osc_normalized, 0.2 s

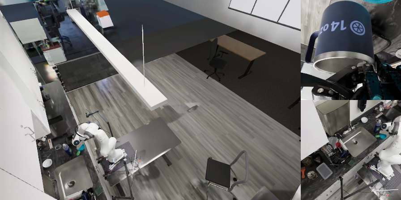R 374 -485 322, 15 -68 -72, 91 38 -17, 9. Camera 81 1093 2381, -38 -58 -72, -84 54 0

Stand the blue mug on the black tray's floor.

[0.034, -0.176, -0.021, 0.020, -0.086, -0.092, 1.00]
